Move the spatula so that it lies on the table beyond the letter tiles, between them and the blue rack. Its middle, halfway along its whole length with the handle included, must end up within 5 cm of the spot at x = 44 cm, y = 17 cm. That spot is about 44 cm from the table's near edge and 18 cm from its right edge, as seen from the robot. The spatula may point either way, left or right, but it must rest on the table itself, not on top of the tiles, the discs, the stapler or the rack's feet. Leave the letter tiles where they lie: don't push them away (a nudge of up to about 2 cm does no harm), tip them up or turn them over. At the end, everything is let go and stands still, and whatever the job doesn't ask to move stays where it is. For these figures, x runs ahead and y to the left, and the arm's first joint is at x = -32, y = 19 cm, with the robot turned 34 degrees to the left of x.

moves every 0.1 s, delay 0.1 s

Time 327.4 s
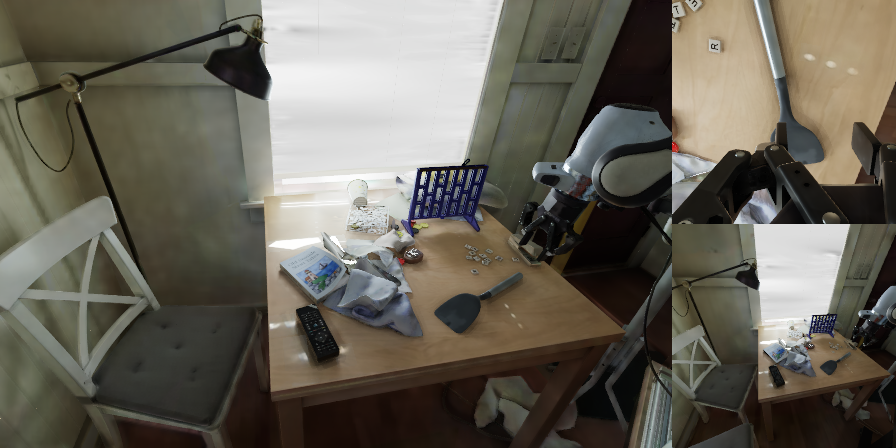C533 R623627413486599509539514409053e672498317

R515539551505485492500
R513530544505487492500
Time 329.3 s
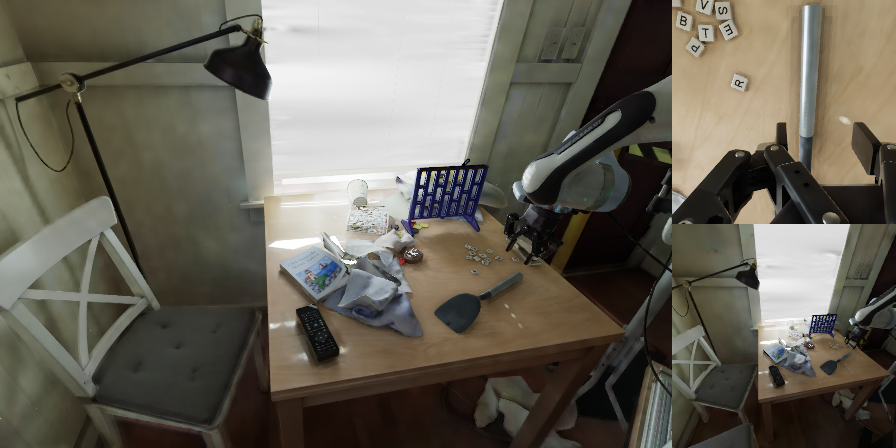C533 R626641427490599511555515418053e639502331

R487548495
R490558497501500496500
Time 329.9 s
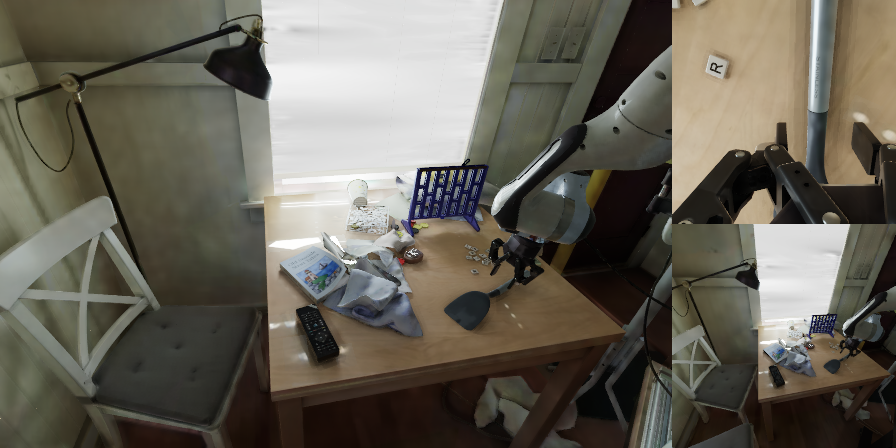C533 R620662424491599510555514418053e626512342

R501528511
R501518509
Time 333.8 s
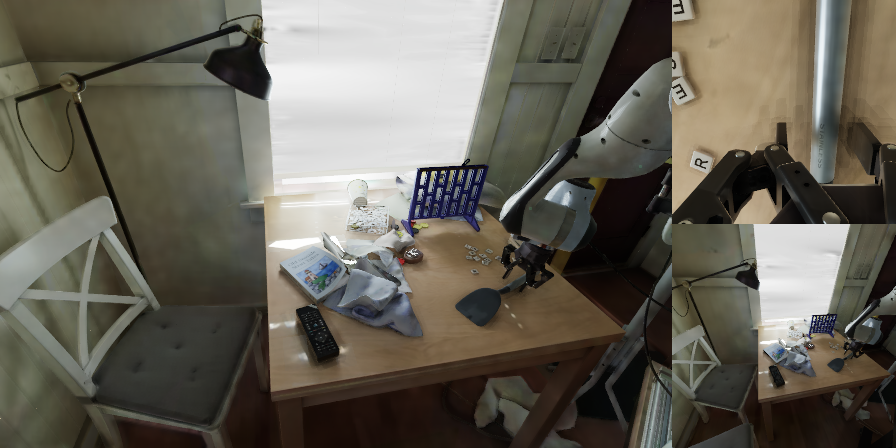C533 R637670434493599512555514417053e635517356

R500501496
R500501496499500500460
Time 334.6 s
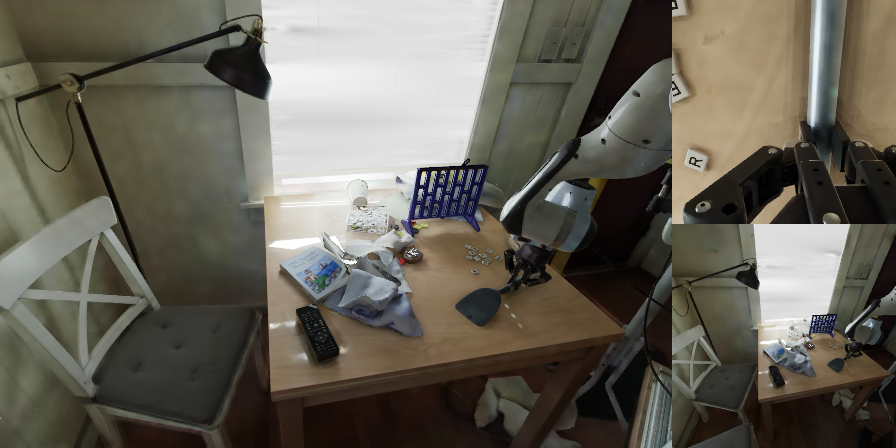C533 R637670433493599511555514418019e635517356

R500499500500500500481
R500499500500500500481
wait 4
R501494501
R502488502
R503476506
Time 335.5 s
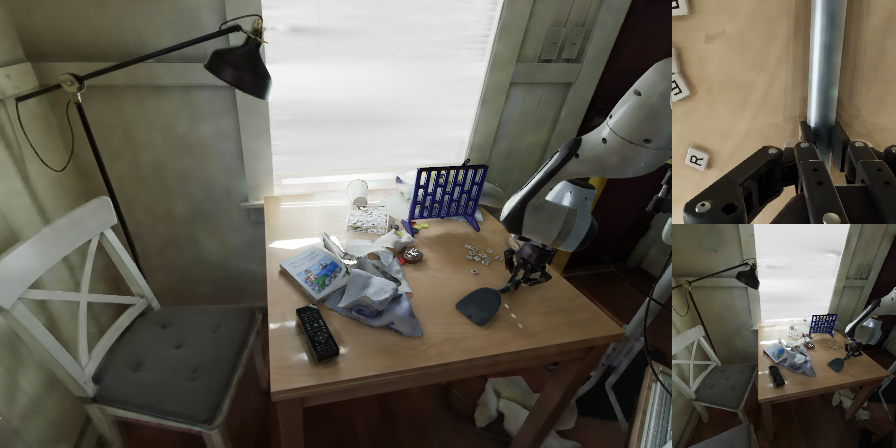C533 R637669433492599511556514418019e635517355

R503465509
R502453520500506500490
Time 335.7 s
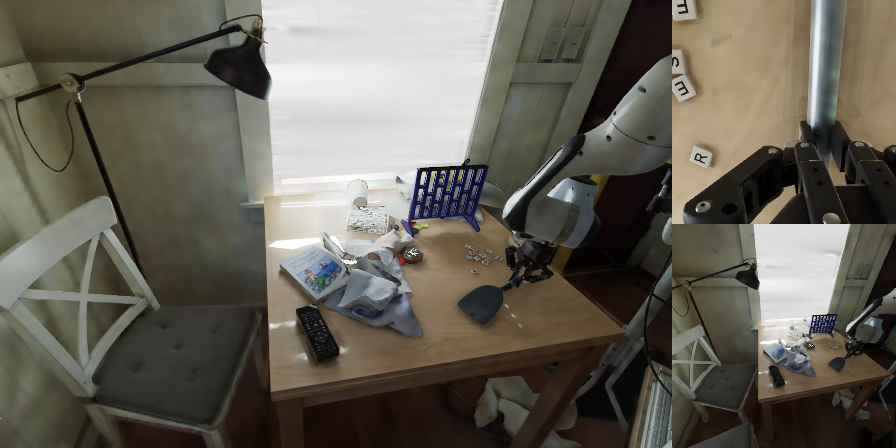C533 R638665434493599511557513419019e635515353

R501445529500509501490
R498444549501514501490e507491490
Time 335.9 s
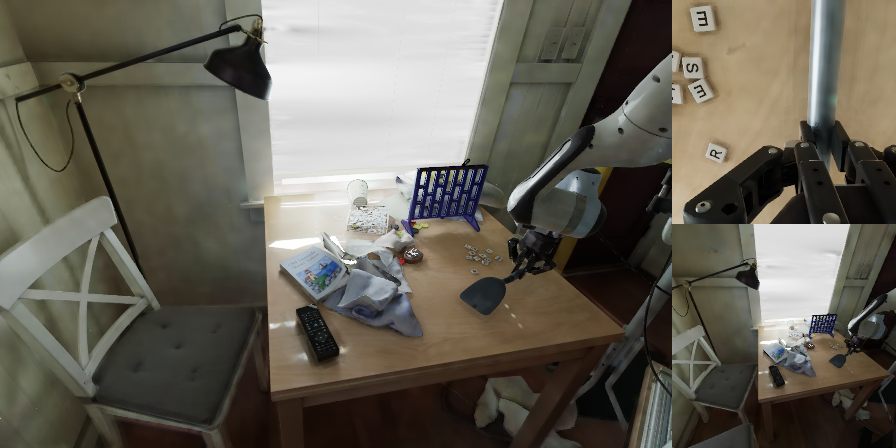C533 R639658437493599511555513417019e637512350

R495447567501517501490e501502503
R493460583501520500490
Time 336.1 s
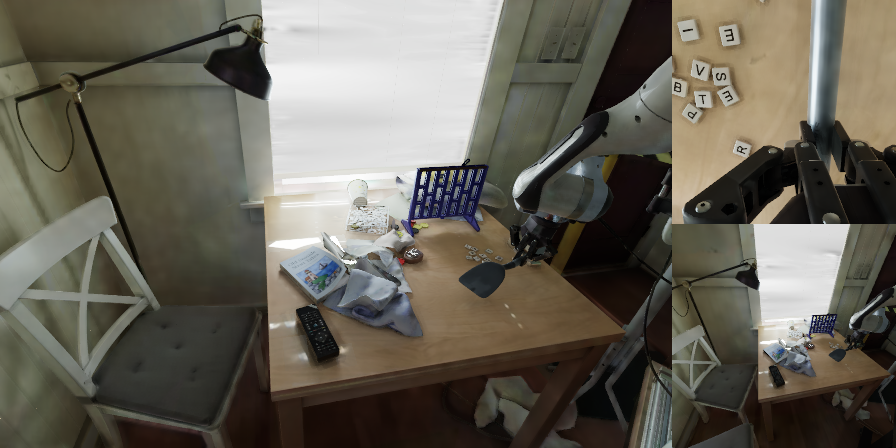C533 R638649444492599512549514414019e638510348

R493473594500521499490
R492494601500521498490
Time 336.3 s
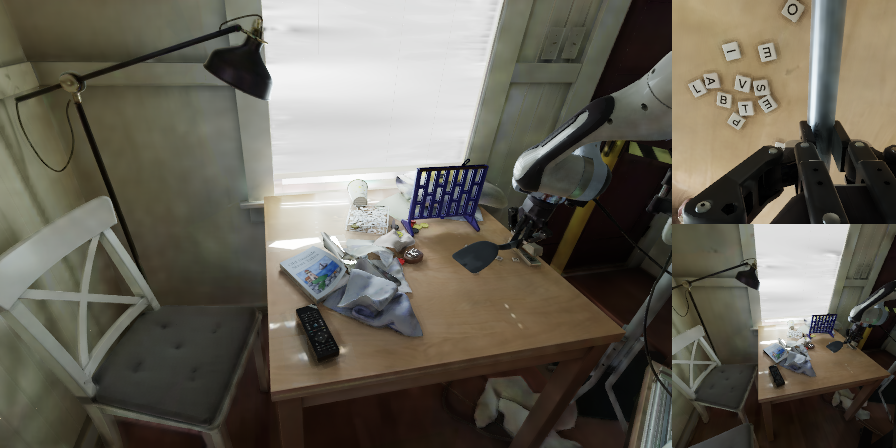C533 R637641454491599513540515409019e638511349

R493512606499520496490
R493530599499517496490
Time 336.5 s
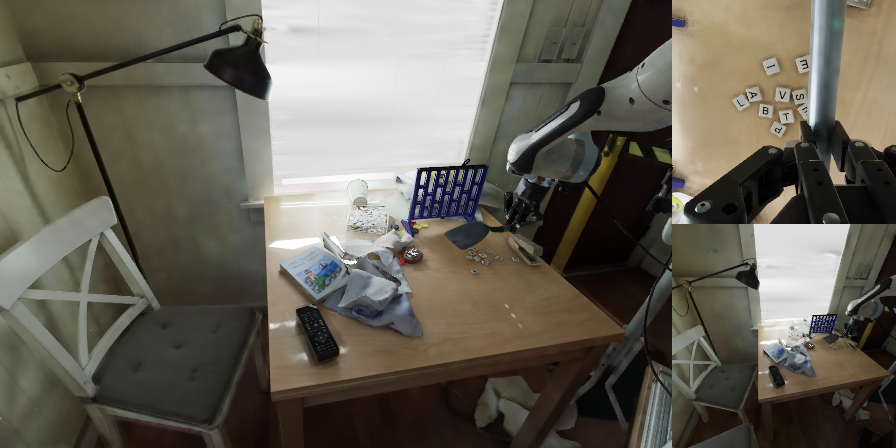C533 R637637467493599514530515406019e636516355

R492541591499513496490
R490544574500509498490
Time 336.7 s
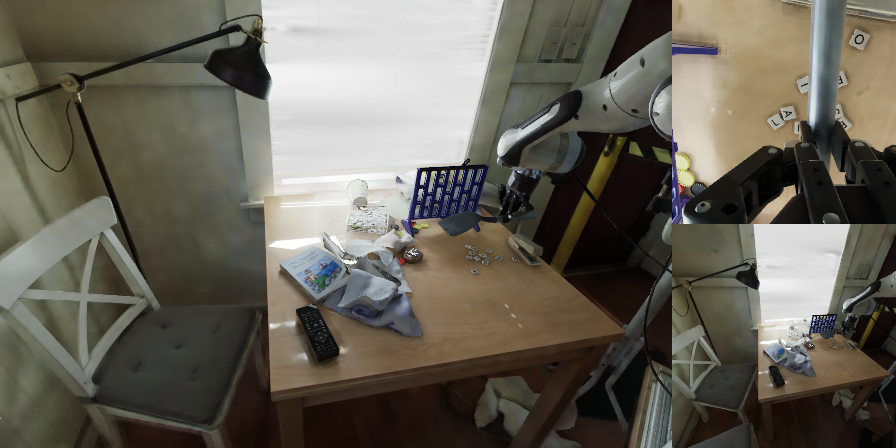C533 R637639479496599513524514404019e633524362

R488543561500505500490e499567548
R487535546500503501490e503553536
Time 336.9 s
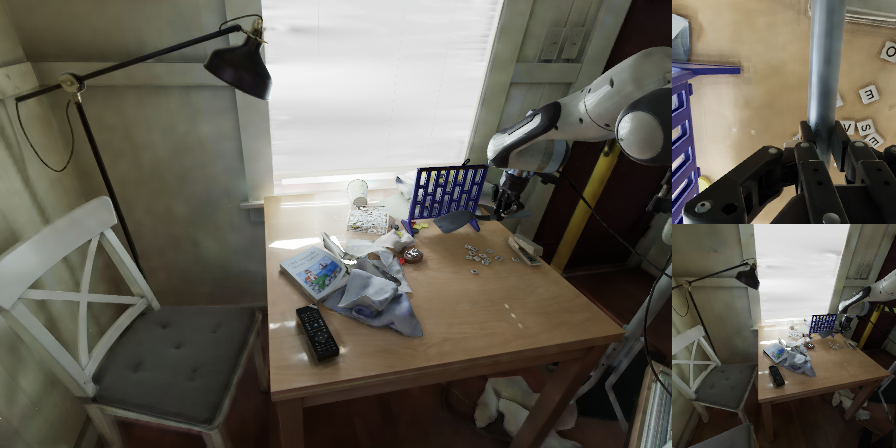C533 R637645486498599513522513403019e632532368

R488527535500503502490
R489519525
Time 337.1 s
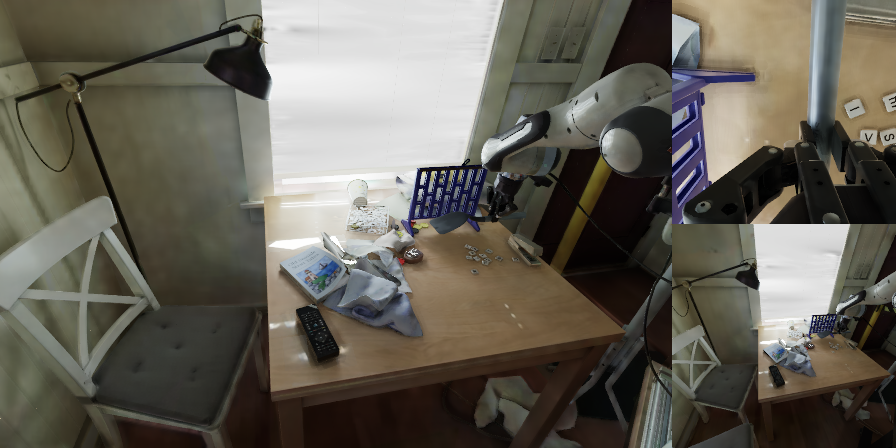C533 R637648491498599513521513403019e632537372

R489514518
R489512513
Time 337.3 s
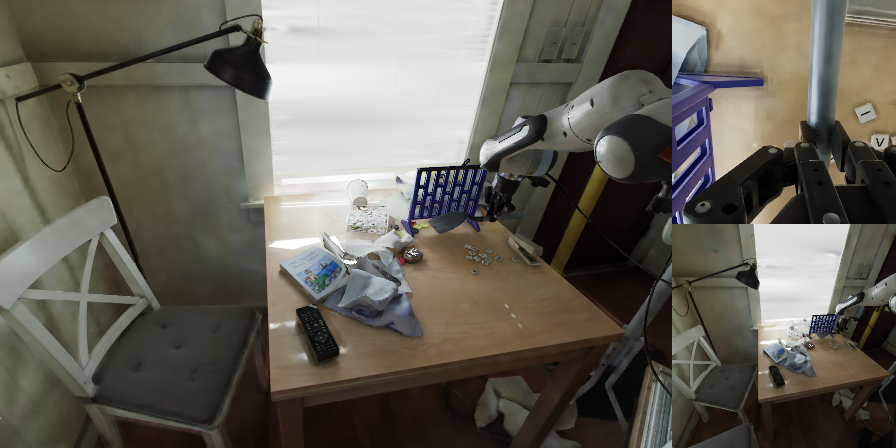C533 R637648492498599513521513403019e633539373

R489512511
R490513509
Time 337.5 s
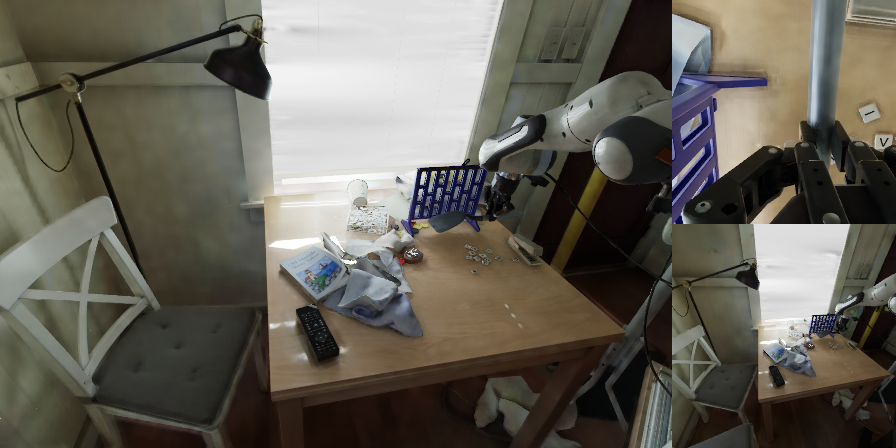C533 R636648493498599513520513403019e633540374

R492512509
R495509507
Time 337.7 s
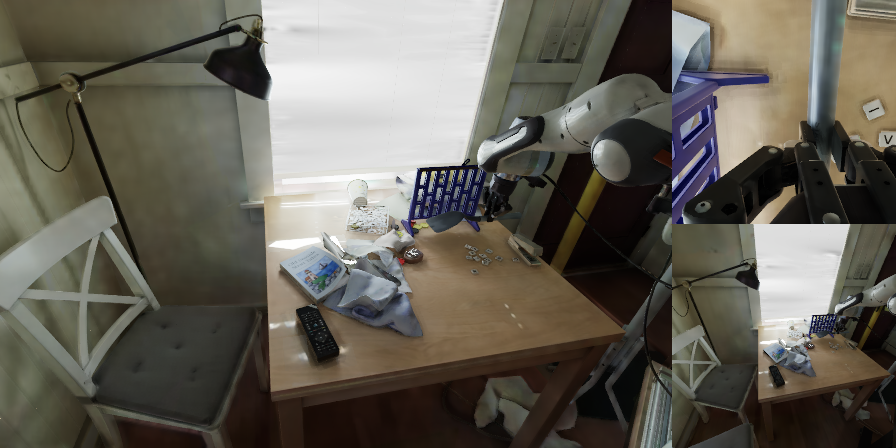C533 R635651494498599513520513403019e633541375

R497504506
R498499504
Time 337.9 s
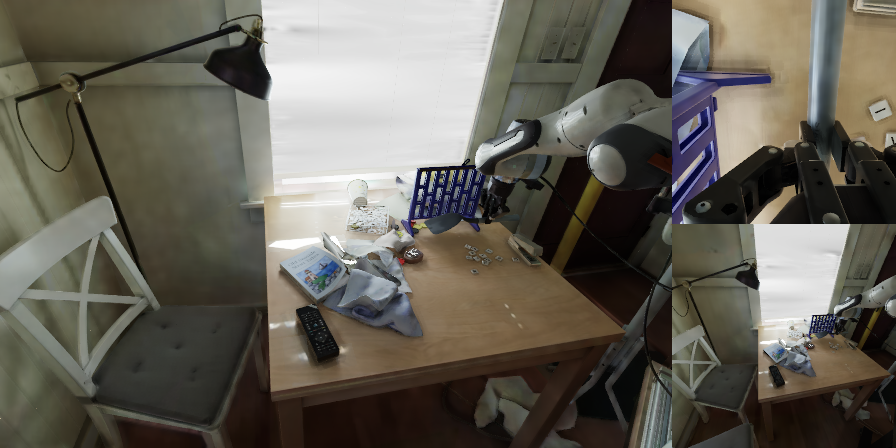C533 R635652495498599513519513403019e633543375

R498496502
R499496499
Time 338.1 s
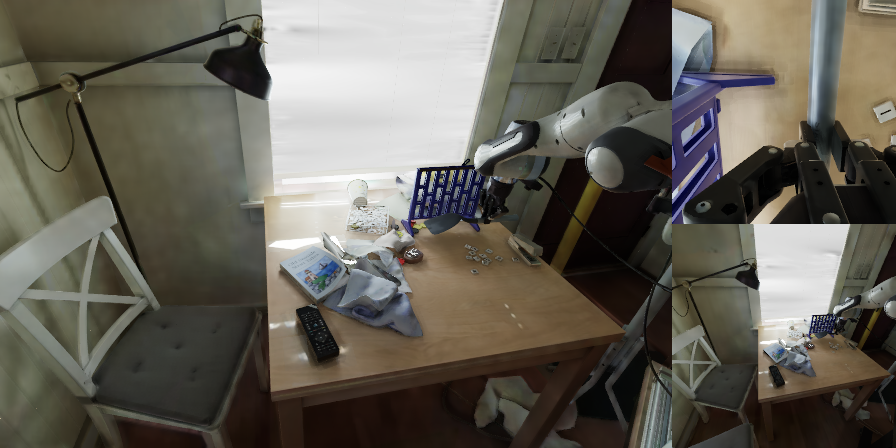C533 R635652496498599513519514403019e633544376

R499497498
R500499496
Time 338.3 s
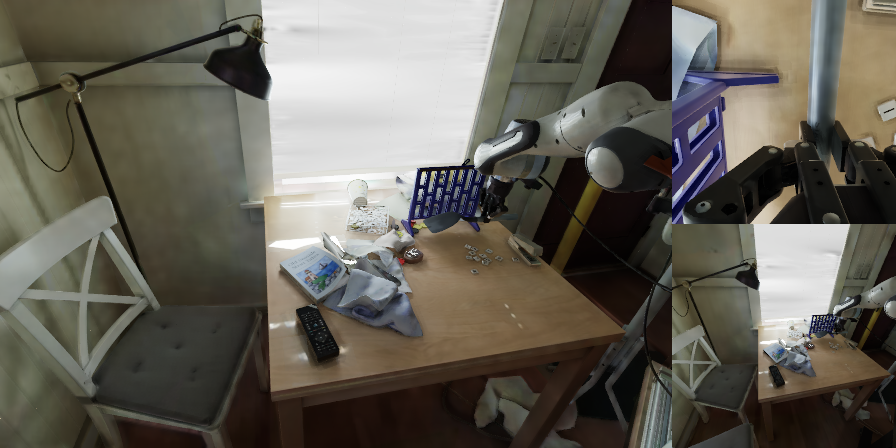C533 R634652496497599514519514403019e633544376

R500499496
R500499496
R500499496
R501499497
R501499497
R500513499
R500525500
R500533502
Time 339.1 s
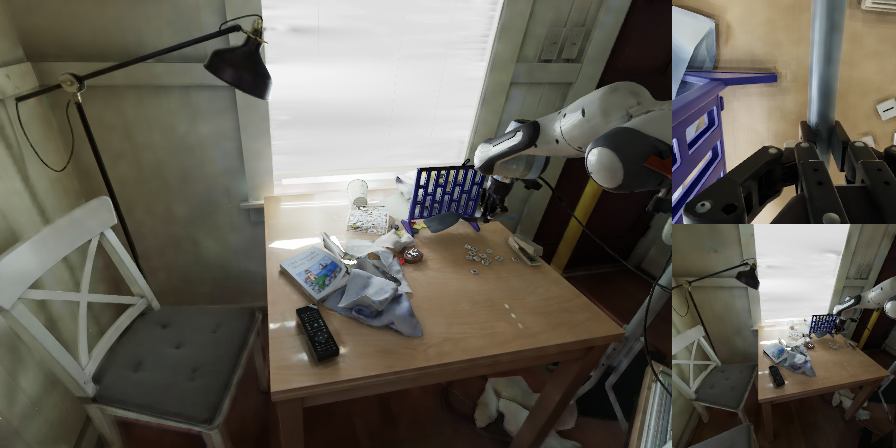C533 R634653495497599513519513403019e633544376

R500530505
R501529509
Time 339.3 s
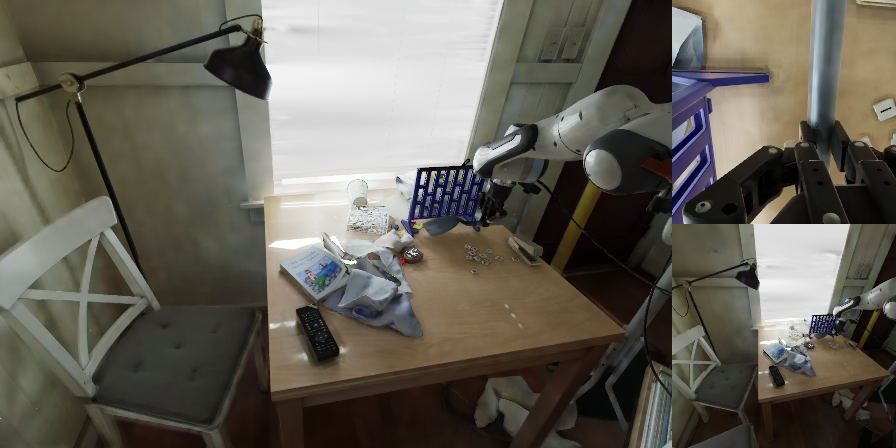C533 R634657493497599511518511402019e633546377

R500525513503498499490
R500523516504498499490
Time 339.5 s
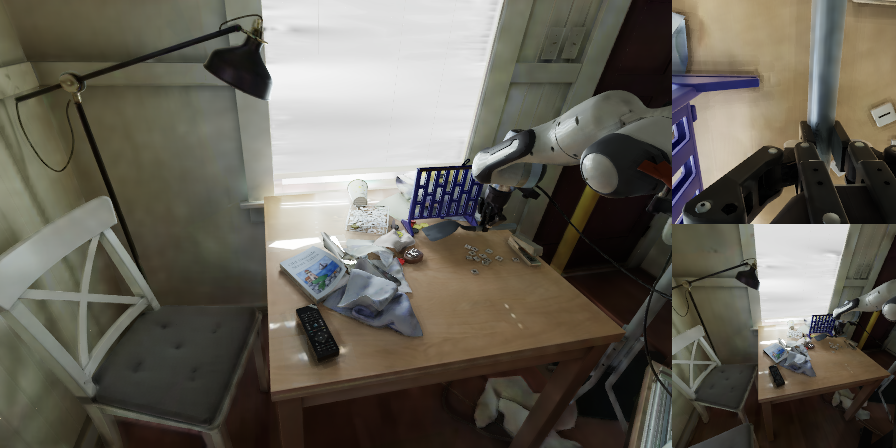C533 R634661493497599510518510402019e633547377

R500521517504498499490
R500519517504498499490
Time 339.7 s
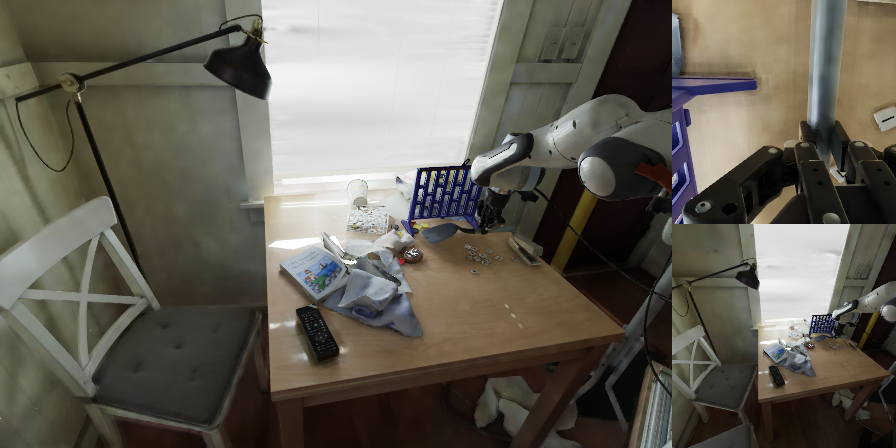C533 R634663493497599510518511402019e633549378

R500517516504498499490
R500516516504498500490
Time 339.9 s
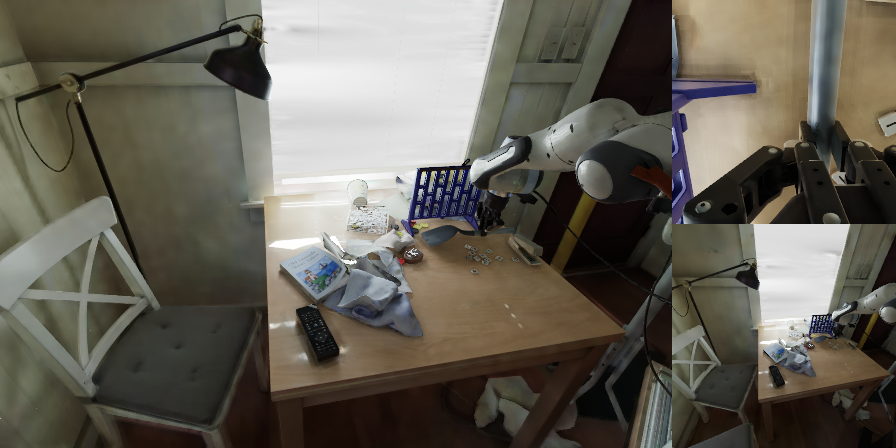C533 R634665494497599510518511402019e633550378

R500516516504499500490
R500516516504499500490
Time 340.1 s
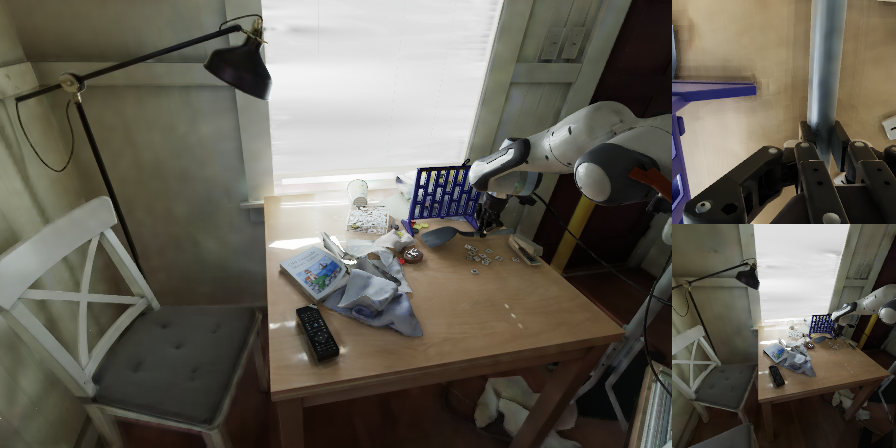C533 R634666494497599510518511402019e633551379

R500513515504498499490
R500510514504498499490
